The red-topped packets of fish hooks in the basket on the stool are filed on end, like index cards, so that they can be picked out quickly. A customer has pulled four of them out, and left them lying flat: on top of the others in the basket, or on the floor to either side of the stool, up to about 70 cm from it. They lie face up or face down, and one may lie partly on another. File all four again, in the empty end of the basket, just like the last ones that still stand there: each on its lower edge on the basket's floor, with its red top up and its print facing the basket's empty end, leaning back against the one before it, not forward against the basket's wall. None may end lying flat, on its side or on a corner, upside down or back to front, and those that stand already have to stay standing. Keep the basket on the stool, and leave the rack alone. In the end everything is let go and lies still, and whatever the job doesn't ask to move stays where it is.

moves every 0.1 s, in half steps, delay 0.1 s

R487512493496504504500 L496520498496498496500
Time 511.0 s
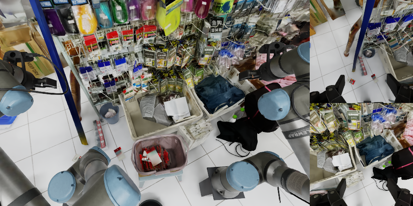C557 R606642377498588548600500504088 L381643364497589546600499508088

R475526489491510509500 L490538499491496495500
R443558472482522518500 L479586496483490488500
R423580462474532523500 L471616495476486483500
R404598452468540524500 L465646494469484479500
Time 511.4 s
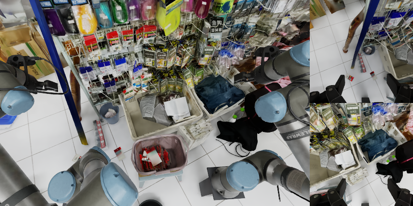C557 R598651373495592540599509492088 L379656363501593538599494514088

R402600451464542520500 L463648492470484481500
R399604447465542514500 L465654492470482481500
R399604445465544510500 L467652490472482483500
R401604443468544506500 L464654488472480483500
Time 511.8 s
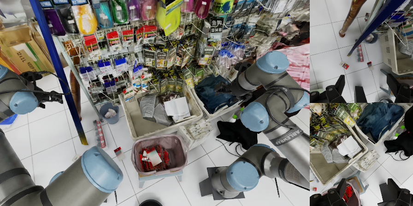C557 R580670363493598521592514463088 L372684362509598520595485526088

R401602441468546502500 L464652486474482487500
R403602438473546495500 L466652486474480487500
R403602438477546493500 L468652483477480489500
R404602436483546490500 L468652481479478490500
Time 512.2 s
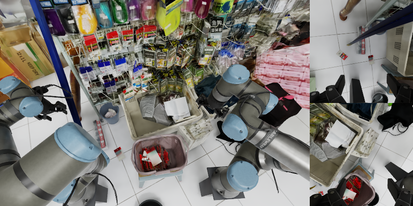C557 R562688352498600504576504436088 L366712359516599505590483540088

R406600434485546488500 L468652481481478492500
R408600430490546487500 L469652479483478494500
R407600428494546487500 L469654477483478496500
R407598426503546488500 L471654475486478498500
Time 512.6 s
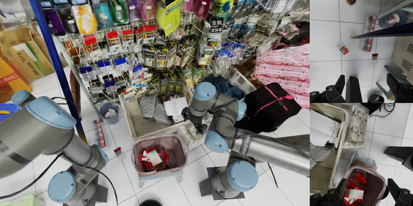C557 R544707340506600497554494416088 L360740355520598497583485554088

R409598426505546487500 L471654475486476500500
R413594427511544493500 L473652473490476501500
R418590429511542495500 L473652473490474503500
R438566447512530499500 L475652471492474505500
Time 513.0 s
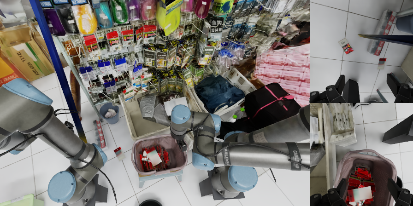C557 R528724326511599499528496404088 L355768351521598493573489567088

R458546463508522499500 L474652469493472507500
R482520484506510501500 L474652467497472510500
R491510493 L474652467497470512500
R500500500 L476652466500470514500
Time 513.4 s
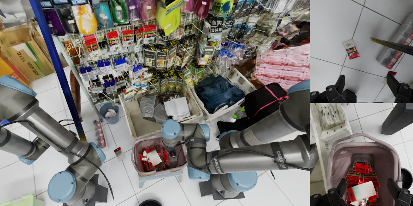C557 R523730322511599502518500402088 L351792346517598493562495578088

L476652464502470516500
L476648466506470519500
L476642466506470519500
L483606474506476515500
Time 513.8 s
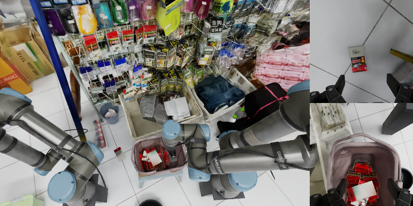C557 R523730322511599503518500402088 L346823339505600498545499590088

L488574481503482512500
L493532493503492506500
L496516496
hold
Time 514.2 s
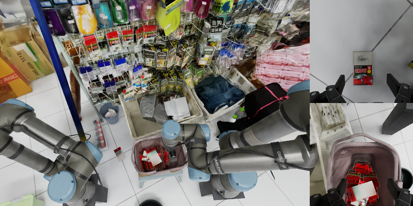C557 R523730322511599503518500402088 L345832337501600500538500593088

hold
hold
L498514500500500500493
L500528498500500500493
L500554496500502500494
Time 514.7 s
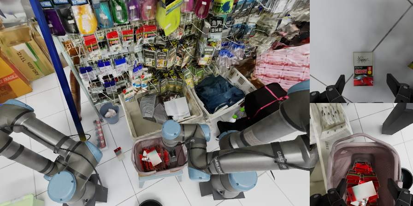C557 R523730322511599503518500402088 L345834337501600500538500593080

L500570496
L500562496500504500500
L502542498
L500516498
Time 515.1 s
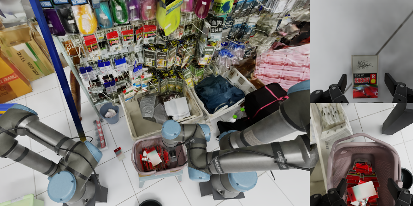C557 R523730322511599503518500402088 L345845336501600500540500592081

L500508500
L500500500500500500463
L500500500500498500463
L500500500500498500465
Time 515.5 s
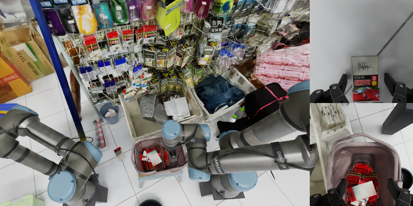C557 R523730322511599503518500402088 L345845336501600500540500592064

L500500500500498500480
L500498500500500500485
L500498500500500500485
L500482500500500500485
L500464500
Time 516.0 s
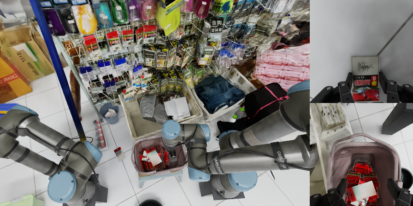C557 R523730322511599503518500402088 L345845336501600500539500592059

L498452500
L498452500
L498470500
L500486500
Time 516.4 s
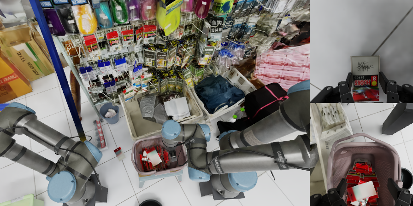C557 R523730322511599503518500402088 L345837336501600500539500592059

hold
hold
R498492498498484504500 L517486504499498494490
R496484496499470506500 L531472507500494486490
R491464493502434516500 L566436513497488474490
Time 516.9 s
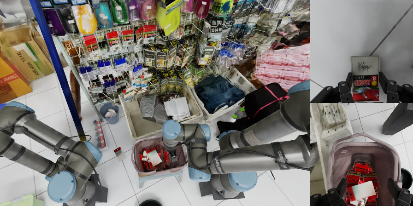C557 R523729321509600503527500404088 L347835336504600500538498593059

R487450491504410522500 L586410516494484466490
R483440490509388523500 L607386518486486467490
R479442488514384521500 L608384516483488472490
R473448489522380518500 L614382513477494478490
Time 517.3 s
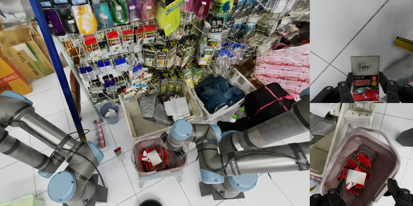C557 R520719320492599508578511439088 L365816339525597494529499596059

R469450491526380517500 L612384512478498482490
R467452494532382515500 L614384509478502486490
R465450492536384514500 L614386507481504488490
R465450492544386511500 L616384509483506488490
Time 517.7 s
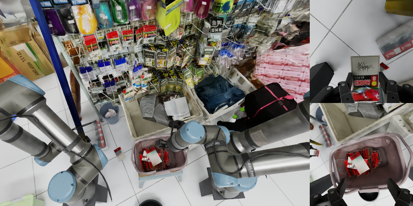C557 R514710318473595514596525513088 L386795340534592481529509595059

R465450492547386511500 L614384509485506488490
R467452492551392510500 L614384511488506487490
R469452491551398510500 L612384512493504489490
R477462495539426508500 L610382514497504490490
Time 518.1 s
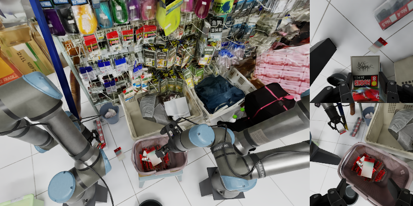C557 R508701317456588518561515578088 L407774342541587472533515593059

R484474498529448505500 L608382512497502492490
R492490499512478501500 L610382510499500494490
R496496498506490501500 L610382508501500494490
L613382503506498495490
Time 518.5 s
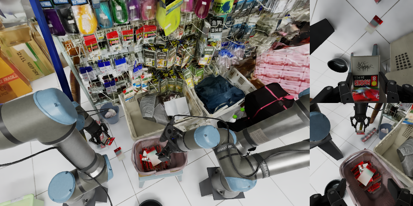C557 R506698316450585518542505591088 L425755343544585470534514593059

L613384499506498497490
L617390487506496499490
L618394479506496497490
L627406464508498495490
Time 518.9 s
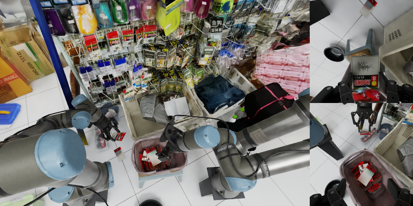C557 R506698316450584518542506591088 L449732341547585474533510594059

L630412457505500493490
L634432443502502486490
L638444436498504480490
L637466428491508471490
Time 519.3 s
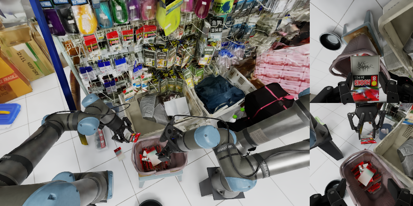C557 R506698316450584518542506591088 L473718332554581476534506594059

L632476425486512467490
L600490440486510469490
L572496458489508475490
L532500482494504487490
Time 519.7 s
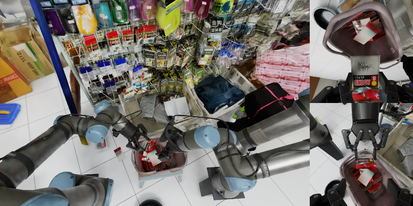C557 R506698316450584518542506591088 L492715322565569467540506591059

L513502492497502494490
hold
hold
R494508503500502500489
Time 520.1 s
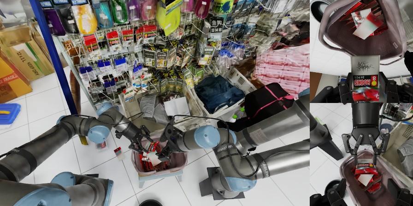C557 R506698316450584518542506591088 L495715320567565465541506591059

R489516505500502500489
R477534511500502498489
R469544514
R471540511
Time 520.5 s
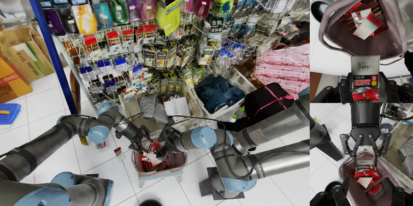C557 R502703318450585518543505590077 L495715320567565465541506591059

R481528508
R490512503
R496506502
R500498500500500500467
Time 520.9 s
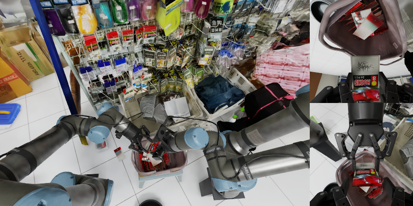C557 R499706319451585518543505590077 L495715320567565465541506591059

R500498500500498500467
R500498500500498500468
R500498500500500500483
R500498500500500502484
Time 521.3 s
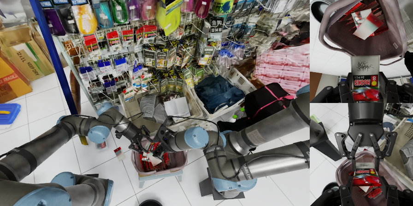C557 R500706319451585518542505591060 L494715320567566465541506591059

R500498500500500502484
R498498500500500500484 L500500500500500500529
L500500500500502500529
L500500500500502500529
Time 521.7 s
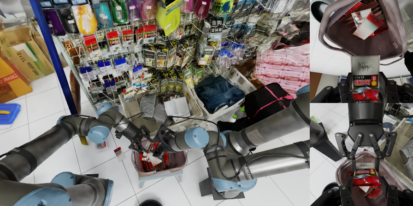C557 R499706319450585518542505591060 L495715320567565465541506591064

L500498500500500500519
R506508501492514499490 L485484508500498500507
R510514503486526498490 L472472515
R521530508469560493490 L432490544505498508500
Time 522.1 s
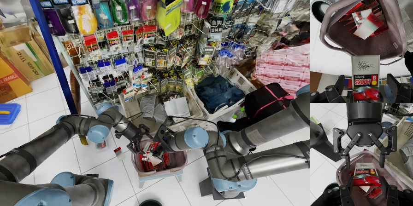C557 R500707319452586518549509587060 L492713321567565465541506591088

R527540509457584491490 L405518567508498515500
R536550512451608489490 L382556578508496521500
R538550512453612489490 L381576572507496523500
R540548512460616488490 L384598559503496526500
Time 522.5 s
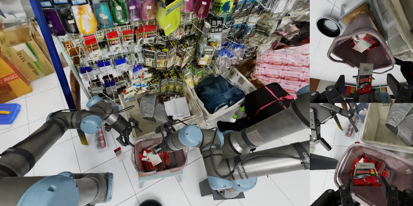C557 R506715321469593517589523539060 L473721334560574470538506592088

R540546512464618486490 L387606551501496526500
R539546510470620485490 L394616538499496524500
R540546512474622485490 L399622533498496522500
R539548508480622484490 L412634522498500522500
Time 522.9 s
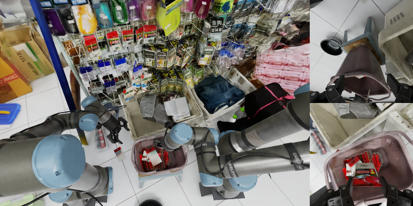C557 R513724323489599513591515461060 L453741342548583472535512593088

R537550508484622482490 L421642515498502520500
R530554503488618483490 L436650505502508518500
R526556501490614485490 L446652502504512516500
R518546498495586489490 L460656499510520515500
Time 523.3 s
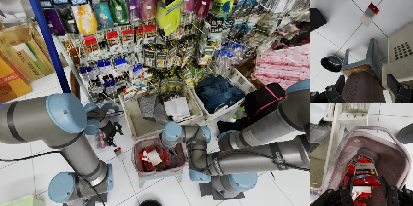C557 R519734323507600506539502408060 L441768344536589471536515592088

R510532499497560492490 L465658496514524515500
R502514500500526496490 L471660495520534514500
R500506500500512500490 L473660497524540513500
L474660501528548515500
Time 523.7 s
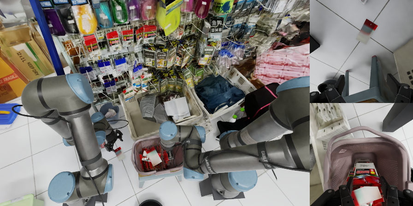C557 R521738323511599502514500401060 L435797344523595477552508585088

L472658505532552517500
L471652507532554521500
L470648505532552521500
L480612502524538517500
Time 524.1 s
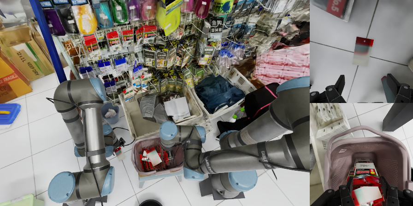C557 R521738323511599502514500401060 L429825346505600493577500564088

L488580497517526512500
L496534500507512505500
L498516498502506502500
hold
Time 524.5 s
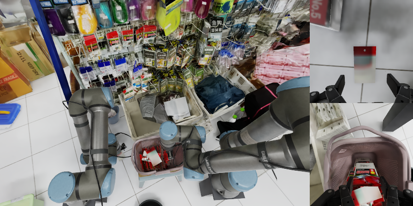C557 R521738323511599502514500401060 L428835346500600499584500555088

hold
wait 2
R502520500498498498490 L500512500500500500493
R506542497 L502524500500500500493
R514592500 L502544498500502500493
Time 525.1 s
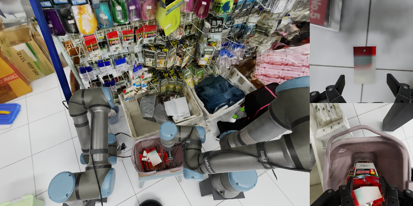C557 R521741323512599501514499401060 L428837346500600500584500555081

R519626504 L504554498
R515634506 L502548496
R508616503 L502532498
R502576502 L502514498
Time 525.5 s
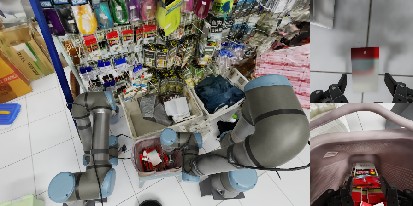C557 R523762324511599501514499401060 L428845345500600500584500554081

R504552500 L500506500
R502520500 L502502498500500500464
R504512502 L500502498500500500464
R502502502500500500514 L500502498500500500465
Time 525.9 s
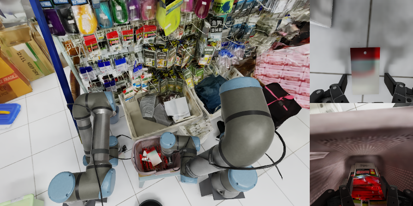C557 R523769324512599501514499401060 L428845345500600500584500554072

R502502502500500500513 L500500500500500500481
R502502500500500500513 L500500500500500500485
R502502500500500498507 L500500500500500500485
R502484500 L500484500500500500485
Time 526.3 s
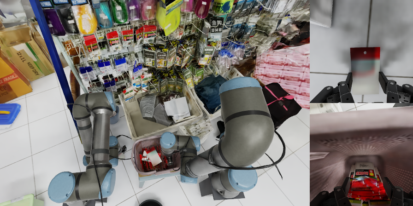C557 R523769324512599501514499401073 L428845345500600500584500554059

R500464500 L500466500
R498418500 L500452500
R498386500 L500452502
R496364500500500502515 L500470500
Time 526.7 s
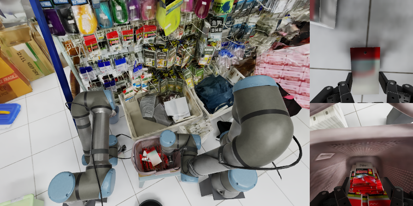C557 R523757324513599501514499401073 L428839345500600500584500554059

R498364500500500502515 L500486502
R498396500500500502515
R498426500
R498470500
